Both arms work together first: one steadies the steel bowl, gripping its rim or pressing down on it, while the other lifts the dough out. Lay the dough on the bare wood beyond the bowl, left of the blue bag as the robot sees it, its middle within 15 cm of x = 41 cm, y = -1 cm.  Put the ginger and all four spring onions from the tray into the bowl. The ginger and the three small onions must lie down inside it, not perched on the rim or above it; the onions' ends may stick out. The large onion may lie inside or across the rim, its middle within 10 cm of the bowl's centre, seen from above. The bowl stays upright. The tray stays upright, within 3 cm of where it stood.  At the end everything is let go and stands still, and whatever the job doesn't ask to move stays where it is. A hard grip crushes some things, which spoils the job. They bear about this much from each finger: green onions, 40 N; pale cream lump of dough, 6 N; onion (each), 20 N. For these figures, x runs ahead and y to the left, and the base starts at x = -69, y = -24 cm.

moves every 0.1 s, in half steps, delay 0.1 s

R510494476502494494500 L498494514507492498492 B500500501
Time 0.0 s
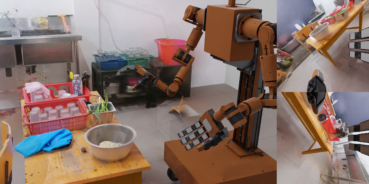C520 R488688813447579469545495411114e599651847 L572704620422527443442504581121e664650636 E500545

R520486458501490490500 L493488521512484496492
R529480438503484486492 L491482535518476496500
R534476423504480482492 L488478542523470495500
R542472406503476478496 L486476554528462492500
R547468397504472474494 L484474560533458490500
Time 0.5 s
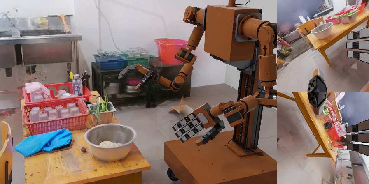C520 R494684795462585464557491418103e604651853 L571700631437543435426495568113e660650647 E500545

R550466386505468472495 L482472568539454490496
R550464380504468470493 L482470572540448488500
R555462373504466468495 L484470575542444487500
R554458370504464470492 L483470577544444487500
R554460368502464469495 L484470575544444487500e515470594
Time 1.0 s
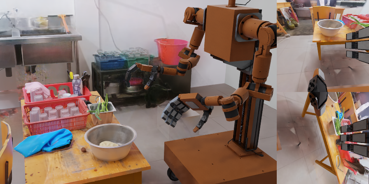C520 R509674759503594465576476440085e608651852 L566691654480578440402488517109e656646676 E500545

R554460368501466466494 L484472573542444487500e536470583
R553462372500468468496 L484474566540448488495
R549460377499470470493 L488476568538452487495
R545464390502472473496 L489480559531458489500e583490523
R542464398501474477500 L491484554528462490500e577490515
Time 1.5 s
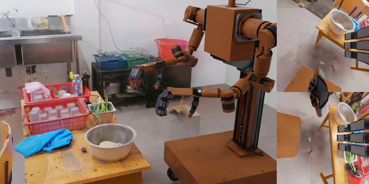C520 R521665729534590473582457461068e601651837 L562684673511595470404502472104e665639694 E500545

R534474416500480481500 L495488540521470492500
R526478433501484484500 L496490532517476493500
R519484456504488489500 L498494518510482495500e535498497
R511490472502492494500 L499498508505488497500e530504487
R506496489
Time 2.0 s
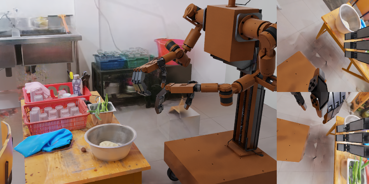C520 R529659710551584481580446474065e586647825 L560681684521597492413515453104e678636697 E500545

L501502492
R498502506 L501502492
R498502506 L501504492
L501504490
L501502490
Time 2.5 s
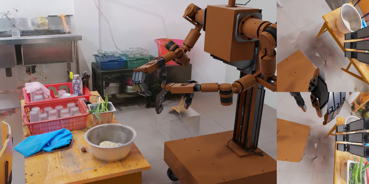C520 R529659709552584482580446474065e585647824 L560680684522597494414516452104e679637697 E500545

L502502494
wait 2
B505499501
B510499502
B515498503
B518497503
B519497503
B519496504
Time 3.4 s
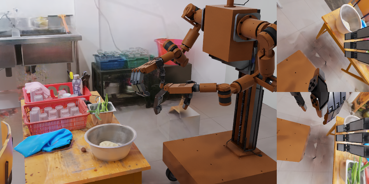C520 R526659708551584483580446474065e582647823 L557680683522597493414516451104e677637696 E500545

B519497505
B519496505
B519496505
B520496505
B520496504
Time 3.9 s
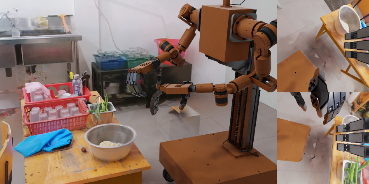C520 R521659706552584483580446475065e575647821 L552680681522597493414516451104e671637695 E500545

B520497504
B519497504
B519497505
B519496505
B519496505
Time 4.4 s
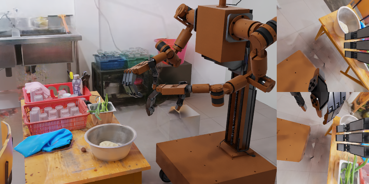C520 R515659703552584484580446476065e567647819 L546680679522597493415516450104e665637694 E500545

B519496504
B519496504
B519496505
B519497505
B519497505
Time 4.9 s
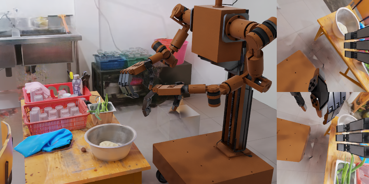C520 R510659701552584484581446477065e561647818 L541680677522597494415516449104e660637693 E500545

B520497504
B520496504
B520496504
B519496505
B519496505
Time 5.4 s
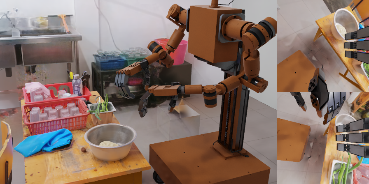C520 R504659699552584485581446477065e555647816 L536680675522597494416516448104e655637692 E500545

B519496505
B519496505
B519497505
B519497504
B519497504
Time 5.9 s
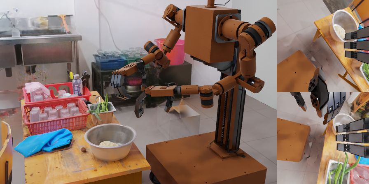C520 R498659696552584485581446478065e548647814 L531680673522597494417516447104e649637692 E500545

B519496504
B519496505
B519496505
B520496505
B520496505
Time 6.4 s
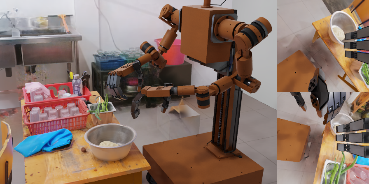C520 R493659694552584486581446479065e541647812 L525680670522597494417516446104e644637691 E500545

B520496504
B519496504
B519497504
B519497505
B519497505
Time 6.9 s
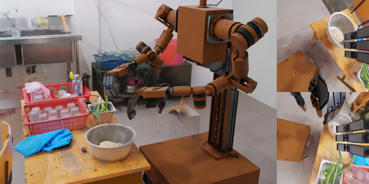C520 R487659691553584486581446480065e534647809 L520680668522597495418516446104e638637689 E500545

B519496505
B519496505
B519496504
B519496504
B519496504
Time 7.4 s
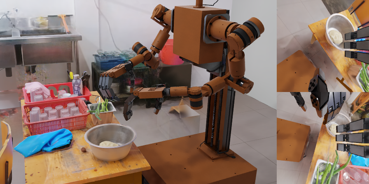C520 R482659688553584487582446481065e528647807 L515680666522597495418516445104e633637688 E500545

B519496505
B519497505
B520497505
B520497505
B520496504
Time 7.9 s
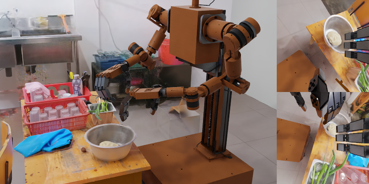C520 R476659685553584487582446482065e521647805 L509680663522597495419516444104e627637687 E500545

B519496504
B519496504
B519496505
B519496505
B519496505
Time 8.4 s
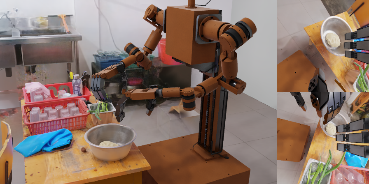C520 R470659682553584488582446482065e514647802 L504680661522597495419516443104e621637686 E500545

B519496505
B519497504
B519497504
B519497504
B519496505
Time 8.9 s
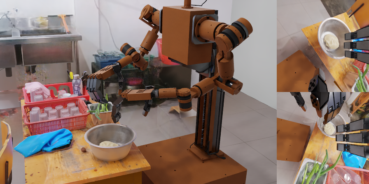C520 R466659680553584488582446483065e508647800 L499680658522597495420516442104e617637684 E500545

B520496505
B520496505
B520496505
B519497505
B519497504
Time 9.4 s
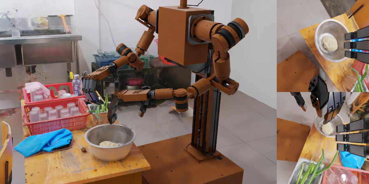C520 R460659677553584489582446484065e501647798 L494680656522597496420516441104e611637683 E500545

B519497504
B519496504
B519496504
B519496505
B519496505
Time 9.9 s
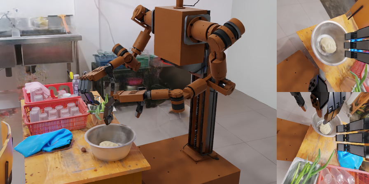C520 R455659674553584489583446485065e495647795 L489680653522597496421516441104e606637682 E500545

B519497505
B519497505
B519497504
B519497504
B519496504
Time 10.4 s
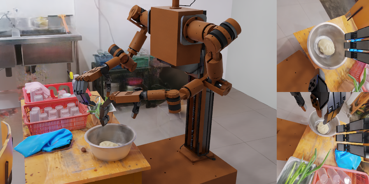C520 R450659671553584490583446486065e488647793 L484680651522597496422516440104e600637680 E500545

B519496505
B520497505
B520497505
B520497505
B519497504
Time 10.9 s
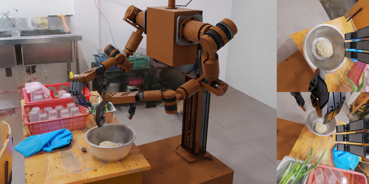C520 R444659668554584490583446486065e482647790 L479680648522597496422516439104e595637679 E500545

B514497503
B509498502
hold
hold
hold
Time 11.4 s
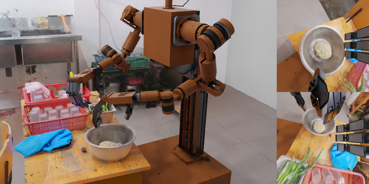C520 R441659666554584491583446487065e477647788 L476680646522597496423516439104e591637677 E500545

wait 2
R482504486501494498496 L494502499502504496500
R463508476503486499500 L489504499504506493500
R447512468504478500500 L485510494502506492495e495530450
R438512459504474500500 L484514496503506490495e498536436
R435512457504474500496 L485518494502508492500
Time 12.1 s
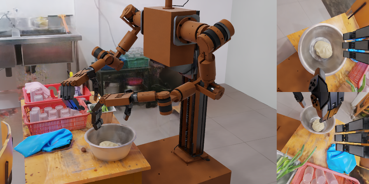C520 R431662660555584502584445497060e462640786 L474683645529596498422523442098e589641670 E500545

R436510458504476500500 L485520494502506492500
R445510462503480499500 L490524497501504494500e502520454
R454510467503482499500 L495528497e520522445
R475508478501488498500 L499546497499500497500
R491504486e503496486 L500556500
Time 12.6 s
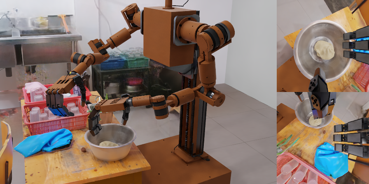C520 R418666652553584515583446509055e443627781 L471690645533594498421527445098e589646659 E500545

R500506491e518510487 L500558500e513510466
R505508494 L499554502e513510462
R504508497 L499544502
R505506498 L500538500
R507506499 L502532501
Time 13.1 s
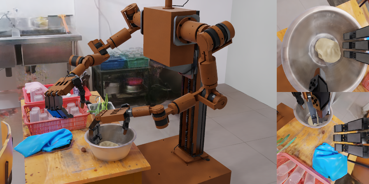C520 R418668650553583515583445511055e444627779 L471704645534594498421527445098e591648654 E500545

R504508500e518512496 L502528501e502504483
R504508500e521514495 L500520500499500497500e502504479
R510506498 L500516500
R510506498 L500512500498500490500
R508508497 L503510499499500484500
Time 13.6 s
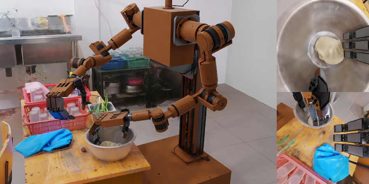C520 R420670650553583515583445511055e447629778 L471709645536593499422529445098e590648651 E500545

R510510498 L503510495499500488495
R510510498 L503510495501498494495
R515516497 L505512496503498495500e499504484
R522518493 L505510494505498494500e500504479
R526518493 L506510492504498497495
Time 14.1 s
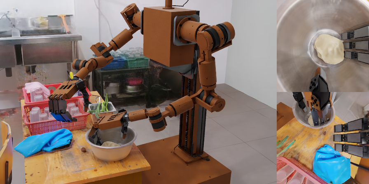C520 R423673649553583515583445511055e450631778 L471711645543590502425537445092e588649648 E500545

R527520492 L508510493501500498495
R526520493 L508510493502500501495
R526516493 L509508491500500504495
R518512496 L510506494
R511508497 L507504495501500503495
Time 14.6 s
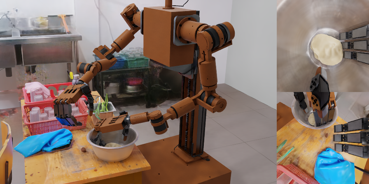C520 R430678648553583515583445511055e455634777 L473713644542590503425537446081e589649647 E500545

R505504498 L504502497
hold
hold
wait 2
R505506496 L505500496
R511514492496498498500 L510500494501500503500
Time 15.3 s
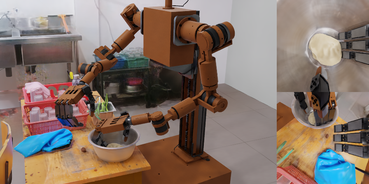C520 R431679647553583515583445511055e457635776 L474714643541591503424537446076e591649647 E500545

R516522490496498495500 L516502490502500505508
R518526487496498495500 L519502490502500505508
R518526487496498495500 L519502490502500505505
R521524486494498495500 L517500489502498505505
R515518490496500495506 L513500493
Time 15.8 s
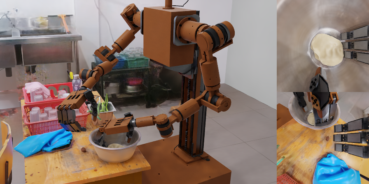C520 R435685644556582513581443514055e458635775 L478714641537593505423534446087e594649646 E500545

R510512494499500497506 L509500496501500503500
R506506497 L505500496
hold
hold
hold
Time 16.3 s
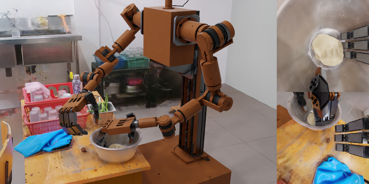C520 R437688643557581512580441515059e458635774 L480714639536593505422533446087e596649647 E500545

hold
R505510494501498494500
R511520488501498489500
R512526486499498488500
R514530487501498489500
R506528492
R502528496
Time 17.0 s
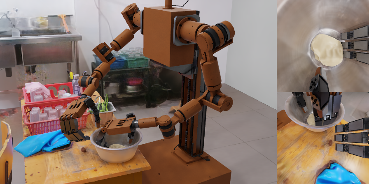C520 R440694640564576513574435515059e454630770 L480714639536593505422533446087e596649647 E500545

R500528500
R500526500
R501522498498498499495
R501522498498498499495e493536505 Le512538495
R500522500500498500496 L500506500
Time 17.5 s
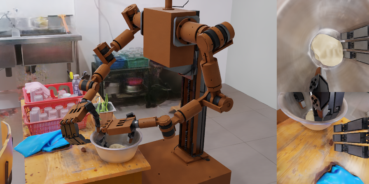C520 R440700640564576513574435516053e454631768 L480714639536593506423533446087e597651646 E500545

R499516502500500500494
R500508500500498500493 L500492500
R499504497500496500492 L500490500
R497506496500496500492
R497502494501494498492 L499492502
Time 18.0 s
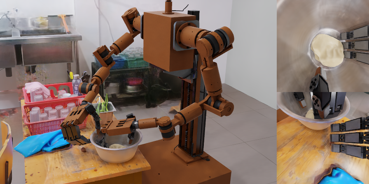C520 R440702639564576513573434518032e453636769 L480715639536593505423533446087e598657646 E500545

R497504492501494498492
R497504492500492500492 L501494498
R497506496500494500496 L501492498
R500502496499498497492e527502487 L502488501e501490503
Re529494488 L501480503e501480503
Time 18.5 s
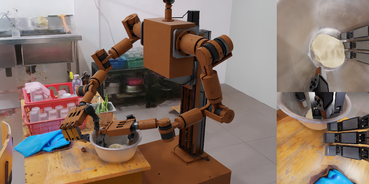C520 R440703638563576518573435521011e449642768 L479716639535594505422532446088e599666645 E500545

R502498496e516496495 L501478503
R501500498 L500480500
L499488502
L499494502
hold
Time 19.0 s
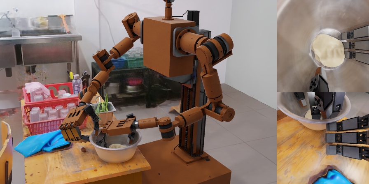C520 R440703637564575517572434521013e452642767 L480715639536593505423533446088e600664645 E500545

hold
L503498499
L504498497500500496500
L505496498499500493495
L508498497497500492495
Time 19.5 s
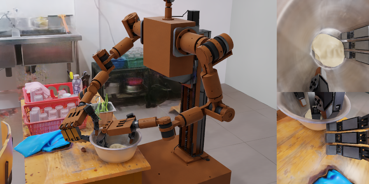C520 R440703637564575517572434521013e452642767 L481715639538592506424535446084e600664645 E500545

L507498495496500491496
L507498495496500491495
L509498496494502490500
L508498497494502490500
L506500497494502490495
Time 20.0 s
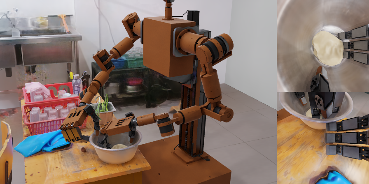C520 R441703637565574517571433521013e452642767 L482713639545589503426539445076e597665644 E500545

L506500497496500491495
L506500497496500491500
L505500498497500492500
L505500498
L504500497
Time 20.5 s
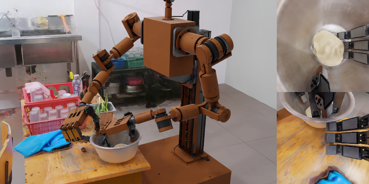C520 R441703637564574518571433521013e453642767 L483713638552586500429543444070e594665646 E500545

hold
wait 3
L501496498497500496500
L499490497
L499486497497502496500
L499484497498502495500
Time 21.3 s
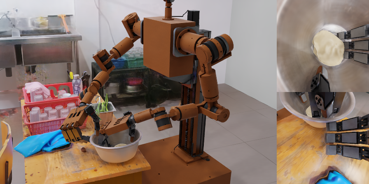C520 R441704638564575518571433521013e453642767 L484712638554584499430545444070e592665646 E500545

L500484496
L502484496500500496500
L504486497500498496496
L505486496500498496500
L502490496
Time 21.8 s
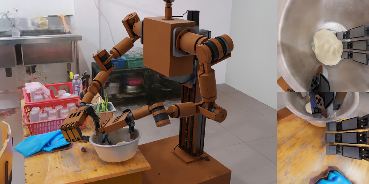C520 R441704638564575518571433521013e453642767 L484708637558582500433548444066e589665646 E500545

L501496498
hold
hold
hold
hold
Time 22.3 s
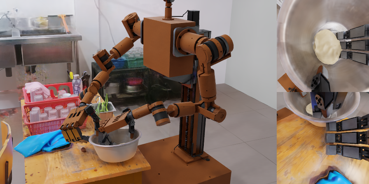C520 R441704638564575518571433521013e453642767 L484707637558581500433548443065e588665646 E500545

hold
hold
L500498500500500500511
L498496499500500500511
L498496499500500500515
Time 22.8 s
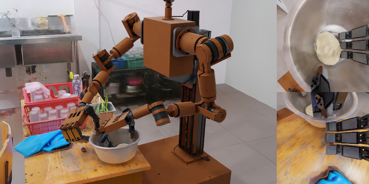C520 R441703637564574518571433521013e453642767 L484707637558581500433548443075e588665646 E500545

L497496496500500500514
L498496499501500498505
L498498499
hold
hold
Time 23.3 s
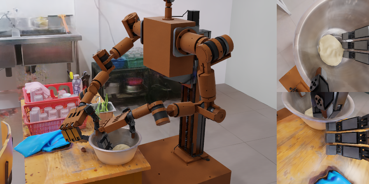C520 R440703637564575517571433521013e452642766 L484707636559581499433548443091e588665646 E500545

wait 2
L496502500502502510500
L492506498502502517500
L492508498503500520500
L492510498501500519500
L494510490501500516500
